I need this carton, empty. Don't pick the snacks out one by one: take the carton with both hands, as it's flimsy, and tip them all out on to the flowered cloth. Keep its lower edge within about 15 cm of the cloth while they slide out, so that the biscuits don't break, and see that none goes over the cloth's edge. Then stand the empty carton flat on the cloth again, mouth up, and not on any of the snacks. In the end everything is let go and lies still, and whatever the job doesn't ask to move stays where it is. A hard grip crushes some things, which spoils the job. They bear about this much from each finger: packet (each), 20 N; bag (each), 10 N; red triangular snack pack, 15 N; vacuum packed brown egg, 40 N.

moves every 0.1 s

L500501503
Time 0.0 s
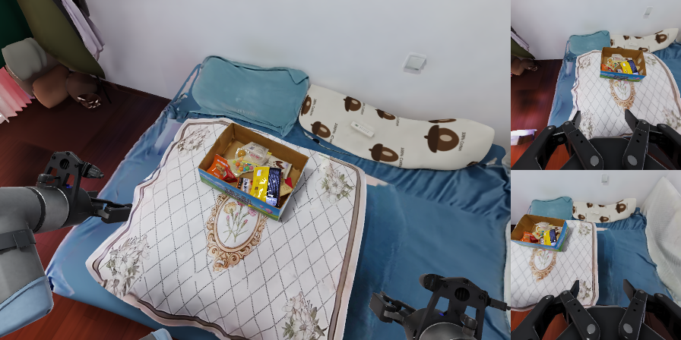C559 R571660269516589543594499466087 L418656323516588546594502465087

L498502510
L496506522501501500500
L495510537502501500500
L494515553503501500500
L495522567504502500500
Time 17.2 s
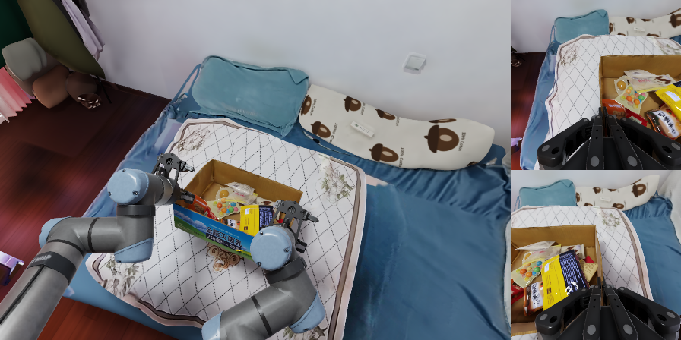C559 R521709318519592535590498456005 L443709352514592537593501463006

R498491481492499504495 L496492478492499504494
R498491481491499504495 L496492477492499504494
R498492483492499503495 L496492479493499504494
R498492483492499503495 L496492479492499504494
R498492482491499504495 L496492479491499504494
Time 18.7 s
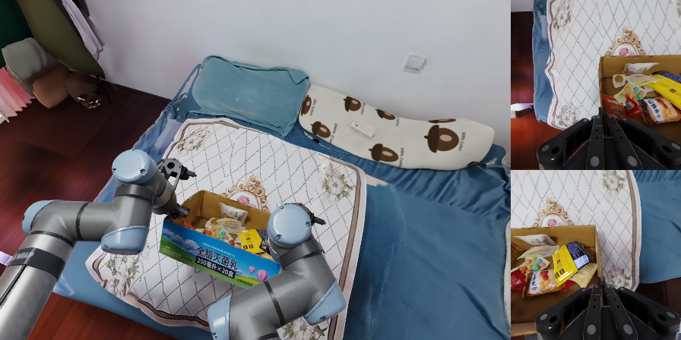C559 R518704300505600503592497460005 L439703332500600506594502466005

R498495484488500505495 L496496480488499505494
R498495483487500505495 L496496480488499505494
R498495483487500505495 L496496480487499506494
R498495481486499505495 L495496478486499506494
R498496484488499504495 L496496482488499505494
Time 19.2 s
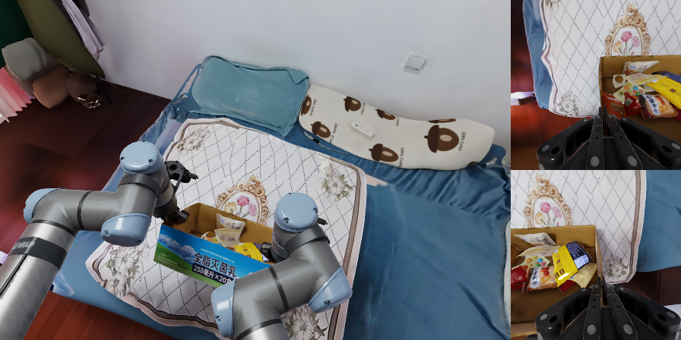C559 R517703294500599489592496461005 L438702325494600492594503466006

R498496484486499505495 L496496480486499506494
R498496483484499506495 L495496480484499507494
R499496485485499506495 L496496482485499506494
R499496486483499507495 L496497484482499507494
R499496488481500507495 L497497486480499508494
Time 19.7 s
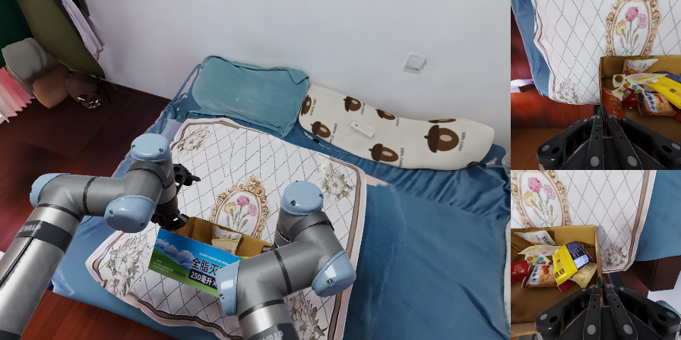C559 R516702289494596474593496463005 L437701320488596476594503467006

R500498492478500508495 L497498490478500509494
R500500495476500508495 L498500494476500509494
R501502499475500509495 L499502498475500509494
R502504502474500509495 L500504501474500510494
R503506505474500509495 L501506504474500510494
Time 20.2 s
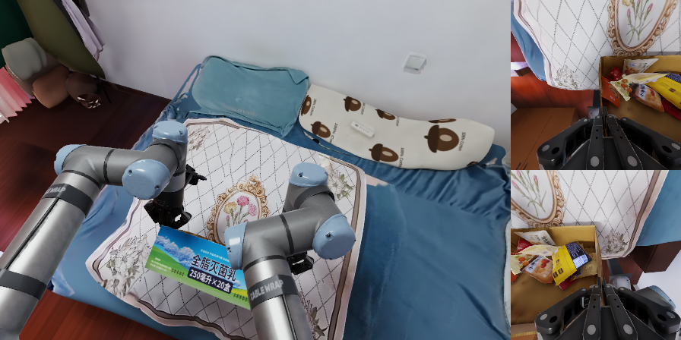C559 R516702288486586451593495464005 L437702318480586453594504467005

R504507507474500509495 L502508506474500510494
R505509510474500510495 L503509510474501510494
R506510513474500510495 L504510513474501510494
R507509516474500510495 L505510516474501510494
R508509518474500509495 L506509517475501509494
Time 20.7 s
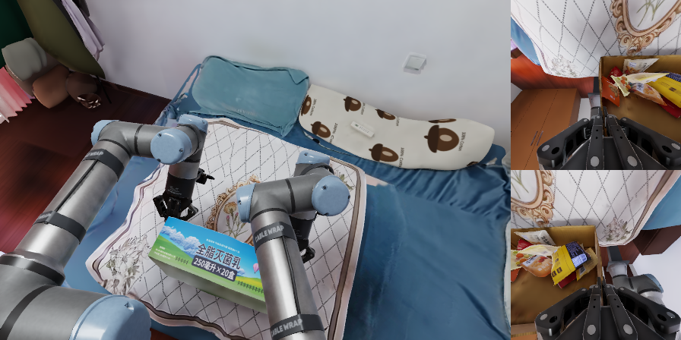C559 R517704291478567430594495466005 L438704321472568432594504465006

R507507515480500507495 L505507514480500507494
R507505515481501507495 L505505514481500507494
R507504514482501506495 L505504514482500507494
R506503513484500506495 L505503513484500506494
R506500513483500506495 L504500513482501507494
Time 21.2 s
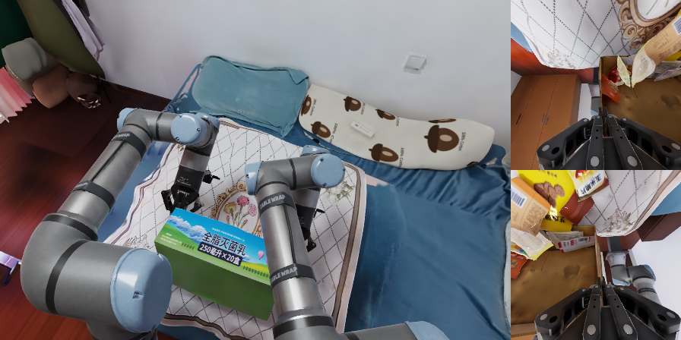C559 R518706295473550418594495467005 L439706325468550420594504465005

R506497513482500507495 L504498512482501507494
R505496511483500506495 L503496511483501506494
R505491510481500507495 L503491510481500507494
R505487509479500507495 L503487509480500508494
R504482507479500507495 L502482507480500508494
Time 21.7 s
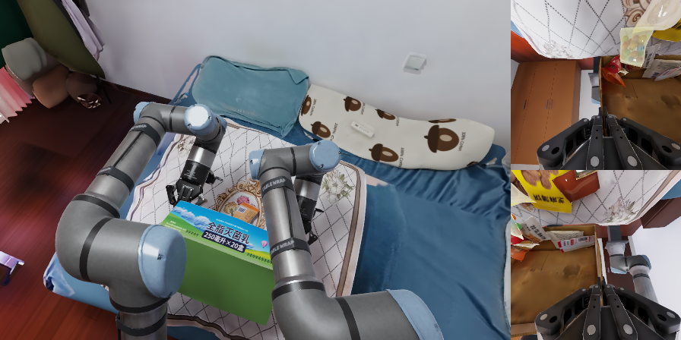C559 R519704298471531410594495468005 L440704328465532412593503464006

R504479506480500507495 L502479505480500508494
R503477505481500507495 L501477504481501507494
R503481503486500505495 L501481503486501505494
R502487503491500504495 L500487502490501503494
R502493502495500502495 L500492501494501502494
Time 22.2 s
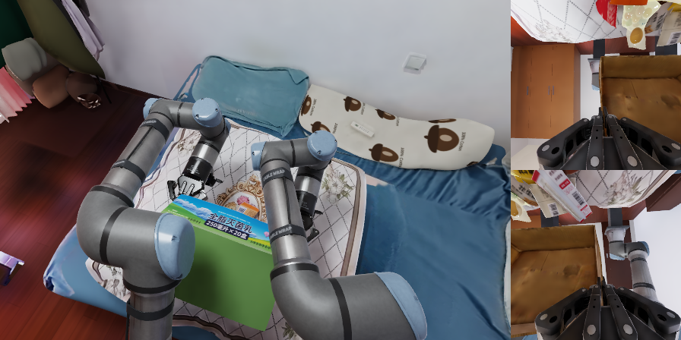C559 R520698299469514406595496468005 L441698329463514408593503463005

R502497501 L500496501497500501494
R502499501
hold
hold
R502501501
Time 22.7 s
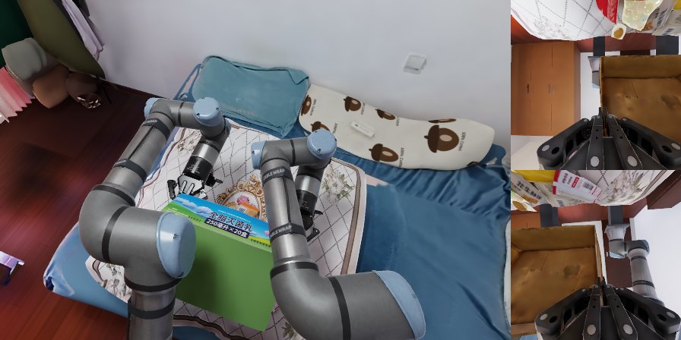C559 R520697300469512406595496468005 L441698330463512408593503463005

hold
hold
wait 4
R502495501501500499495 L500494500501500500494
R502489501503500499495 L500488501503500499494
R502484502505500498495 L500483502505500498494
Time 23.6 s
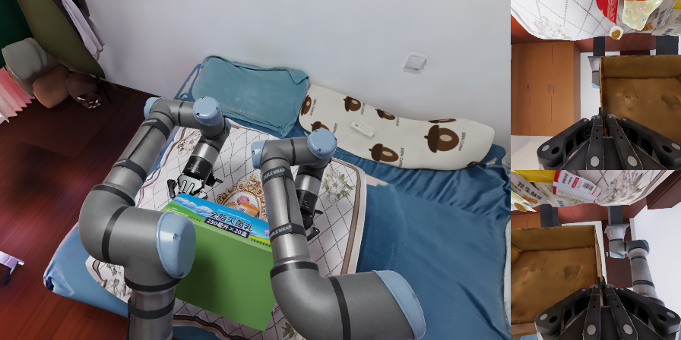C559 R520696300469513406595496468005 L441697330463513408593503463005

R502479502506500498495 L500478502506500498494
R502476502507500498495 L500476502507500497494
R502475502507500498495 L500475502507500497494
R502476502507500498495 L500476502507500498494
R503478505510500496495 L501477504510500496494
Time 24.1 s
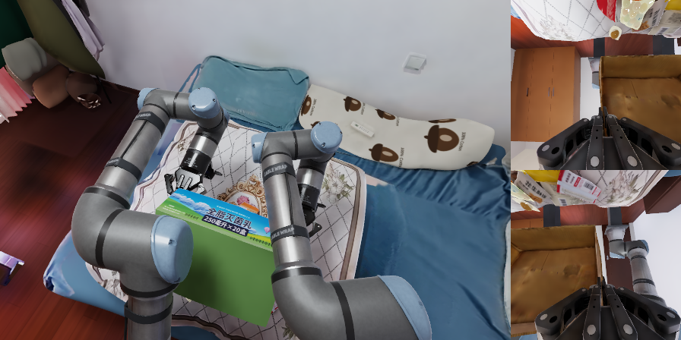C559 R520690301469519407595496468005 L441690331464520409593503464005

R503479508514500495495 L502478507514500495494
R504480510517500494495 L502479509516500494494
R504482514521499492495 L502481513521500492494
R504484517524499491495 L503483516524500491494
R504488514521499492495 L502487513520500493494
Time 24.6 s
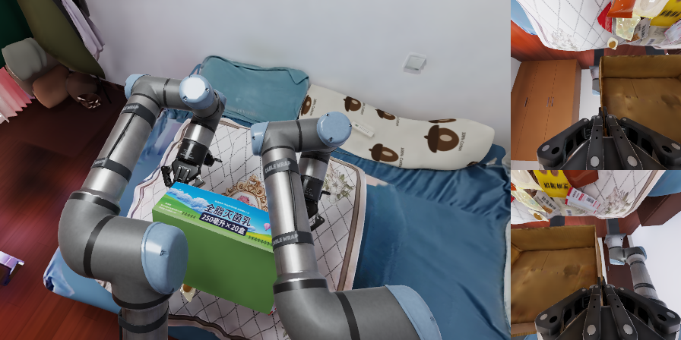C559 R521685304471538412594495467005 L442685333466538414593504464005

R504491517522499492495 L503490516522500492494
R505493518523500492495 L503492517523500492494
R504494516519500493495 L503494515519500493494
R505496518520500493495 L503495517520500493494
R505496520521500492495 L503496519521500493494
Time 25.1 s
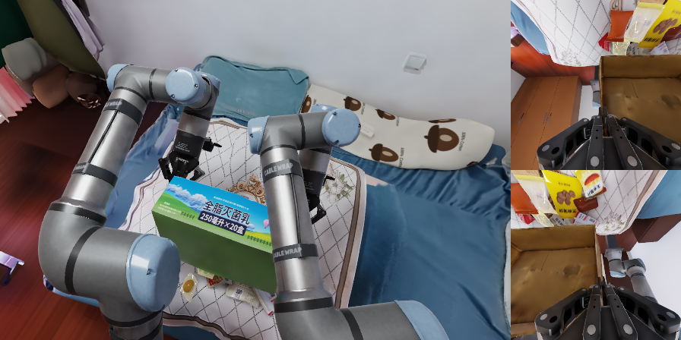C559 R522683309475558422594495466005 L443683338470558425594504465005

R505497519519499493495 L503497518519500493494
R505498521521499493495 L503498519520500493494
R505499522521499492495 L504499520521500493494
R505500521520499493495 L504500520520500493494
R506501522520500493495 L504501521520500493494
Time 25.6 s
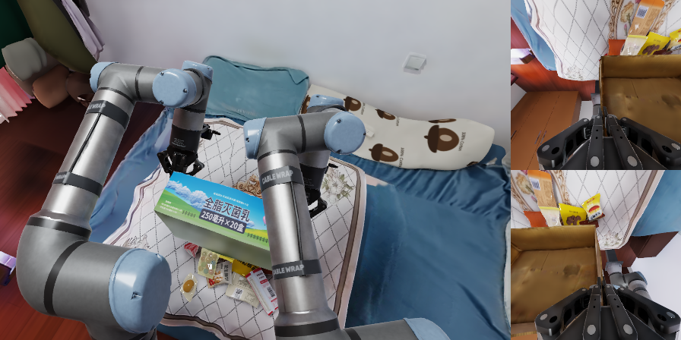C559 R523682314480573435594495466005 L444682344474573437594504466006

R506503523520500493495 L504503521520499493494
R506504524521500493495 L504504522520499493494
R506505524520500493495 L504505522520499493494
R506506525520499493495 L504506523520500493494
R506507525520499493495 L504507523520500493494
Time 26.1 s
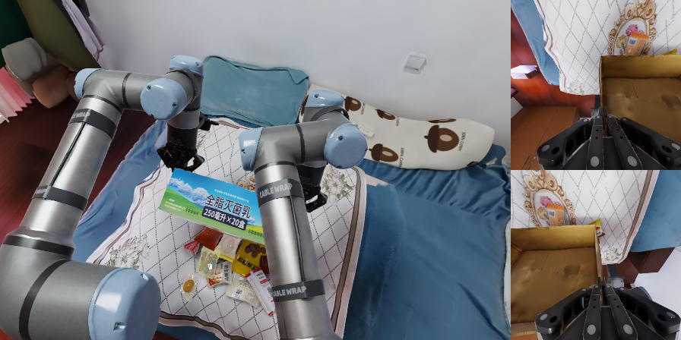C559 R524684321486586451594495465005 L445684350481586454595504468006

R505506521516499494495 L504506519516500494494
R505506521516500494495 L504506519516500494494
R505506521515500494495 L504506519515500495494
R505507522516500494495 L504507520516500495494
R505507522515500494495 L504507520515500495494
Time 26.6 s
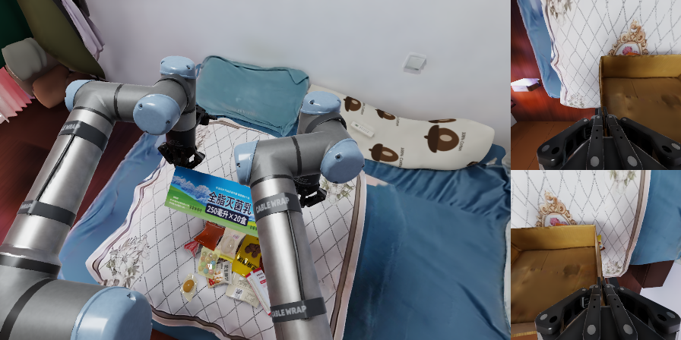C559 R526686328492594467594495465005 L446686356486594469595504469006

R505508522515500495495 L504508521515500495494
R505508523515500495495 L504509521514500495494
R505509523515499495495 L504509521514500495494
R505509523515499495495 L504509521514500495494
R505507520513499496495 L503508518512500496494
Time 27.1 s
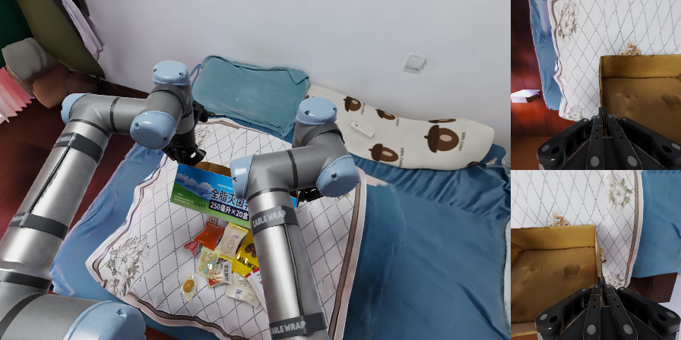C559 R527690335498599483593496465005 L447689363492599486595504470006

R505508520512500496495 L503509518512500496494
R505509520512500496495 L504510518512499496494
R505510521512500496495 L504511519512499496494
R505510522512500496495 L504511520512499496494
R505510522512500496495 L504511520512500496494
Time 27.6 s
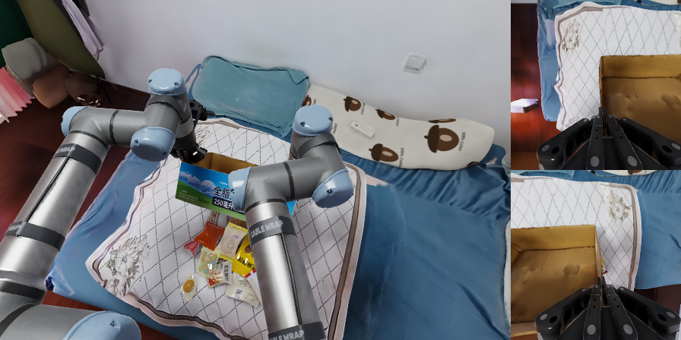C559 R528692341501600494593497464005 L448692368495600497596503471006

R504508518510500496495 L503509516510500496494
R504508518510500496495 L503509516510500496494
R504509518510500496495 L503510516510500496494
R505510519511500496495 L503511517511500496494
R505511520511499496495 L504512518511500496494
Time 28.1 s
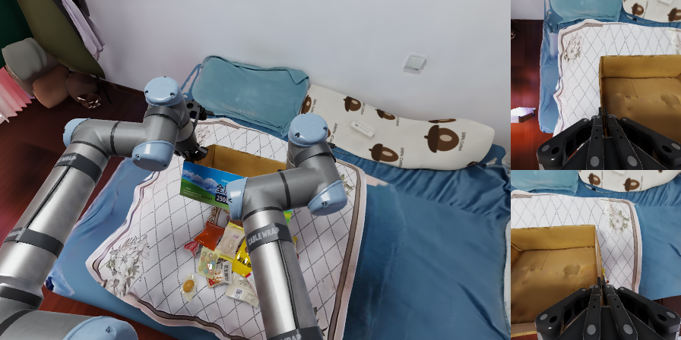C559 R529696346505600505593497464005 L449695374500600507596503471006

R505512521512499496495 L504512519512500496494
R504510518510499497495 L503510516510500497494
R504510518510500497495 L503511516510500497494
R504510518510500497495 L503511517510500497494
R504511519511500496495 L504512517510500497494
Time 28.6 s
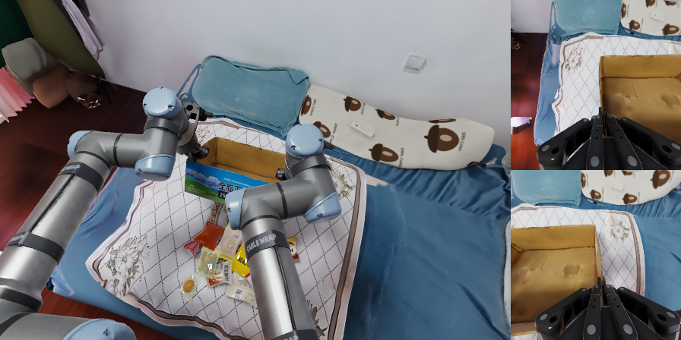C559 R531700353509598517593497465005 L450699379503598519596502472005

R505512520511500496495 L504513518511499497494
R505513520512500496495 L504514518511499496494
R504511518510500497495 L503513516510499497494
R504512518510500497495 L503514516510500497494
R504513518510500497495 L503515516510500497494
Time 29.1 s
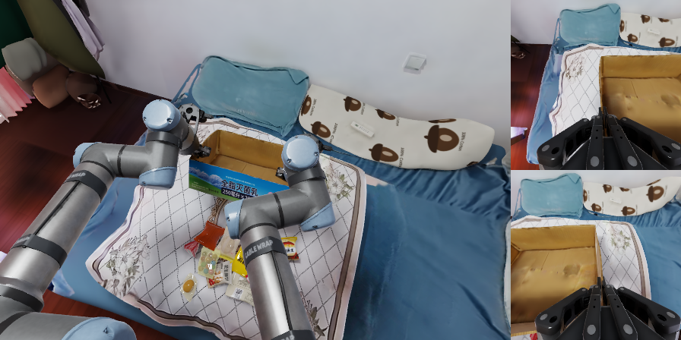C559 R532703358512595528593498464005 L451703385507595530596502473006

R504515519510499496495 L503516517510500497494
R504516519510499496495 L503517517510500496494
R504516519510499496495 L503517518510500496494
R504516519510500496495 L504517517510500496494
R504517519510500497495 L504518517510500497494
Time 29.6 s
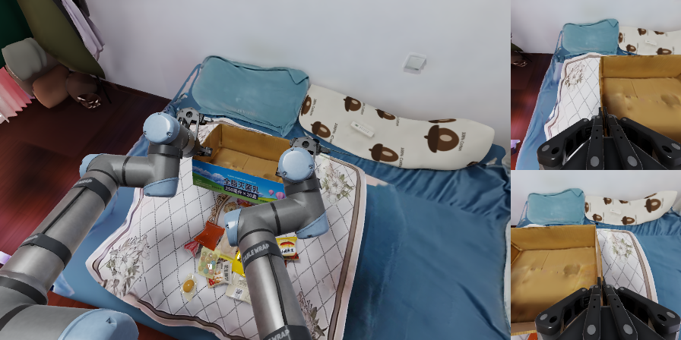C559 R533708364516591538594499465005 L452707390510591540596501473006

R504518518510500497495 L503518517510499497494
R504518518510500497495 L503518516509499497494
R504518518510500497495 L503519516509499497494
R504518518510500497495 L503519516509500497494
R504518518510500497495 L503519516509500497494
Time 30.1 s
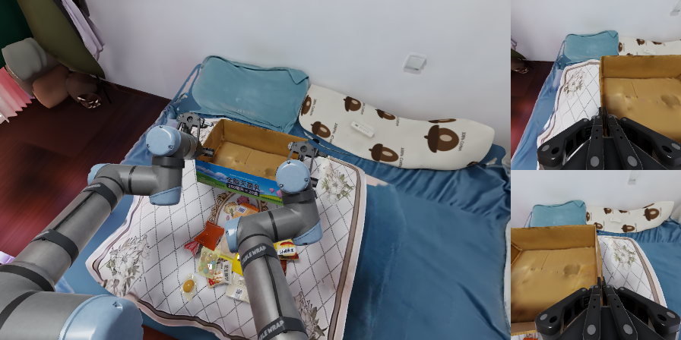C559 R534713369518587546594499465005 L453712395512587548596501473005

R504517517509500497495 L503518515509500497494
R504517516509500497495 L503517514509500498494
R504518516509500498495 L503516513509500498494
R504519515509500498495 L502515513509500499494
R503519515509500499495 L502515513508500499494
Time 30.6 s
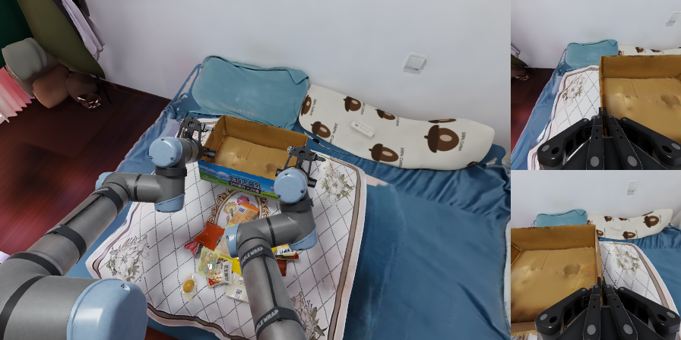C559 R535718374520581555594501465005 L454717400514581557596502474005

R503520514509500499495 L502514512508500500494
R503520514508500499495 L502515512508500500494
R503518512507500500495 L502513510507500500494
R503519511506500500495 L502514509506500500494
R503519511506500500495 L503514509506500500494
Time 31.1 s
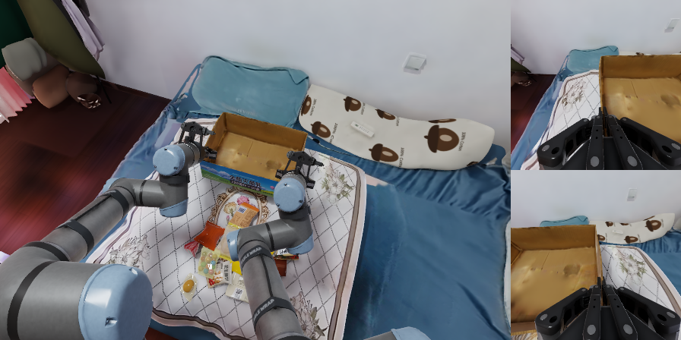C559 R535724378520576561594503465005 L454721403514576564596504474006

R504518510505500500495 L503513508505500500494
R503518508504500500495 L503514507504500500494
R503517507503500500495 L502515506503500500494
R503517506 L502515505
R502515505 L502514504
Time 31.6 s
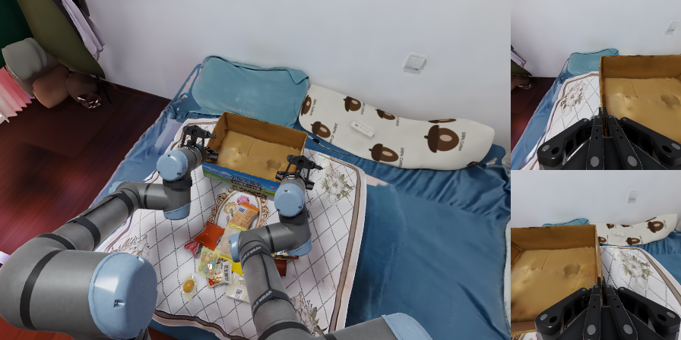C559 R536729380520574565594505466005 L455725405514573567596505474006

R502514504 L501514503
R502513504 L501513502
R502512503 L501512502
R502511503 L501511502
R502510503 L501510501
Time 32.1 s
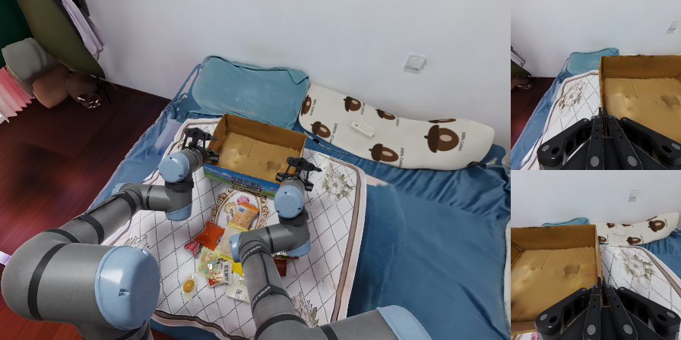C559 R536733381520574565594505466005 L455728406514573567596505474005

R502509503 L501510501
R502508502 L501508501
R502507502 L501508501
R502506502 L501507500
R502506502 L501507500
